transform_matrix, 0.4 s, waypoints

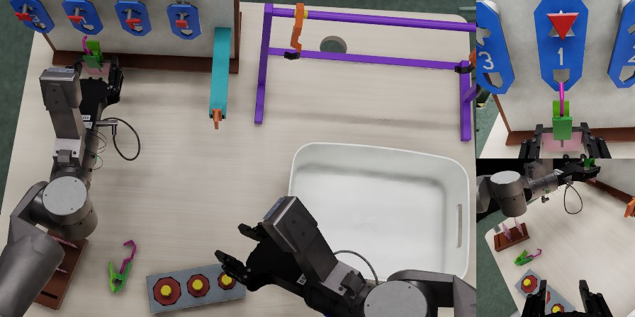R 240 20 164, 36 74 -57, 79 -57 -23, 43. L 522 265 110, 97 1 -25, 2 -100 0, 49. Camera 124 9 975, 28 2 -96, 7 -100 0
right matrix: 0.494 0.790 0.364 0.240 0.369 -0.569 0.735 0.020 0.788 -0.229 -0.572 0.164; gripper: 0.043
left matrix: 0.252 0.015 0.968 0.522 0.004 -1.000 0.015 0.265 0.968 0.001 -0.252 0.110; gripper: 0.049

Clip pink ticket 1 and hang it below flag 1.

right matrix: 0.495 0.789 0.363 0.241 0.368 -0.569 0.735 0.021 0.787 -0.230 -0.572 0.164; gripper: 0.044
left matrix: 0.252 0.016 0.968 0.534 0.008 -1.000 0.015 0.264 0.968 0.004 -0.252 0.110; gripper: 0.038
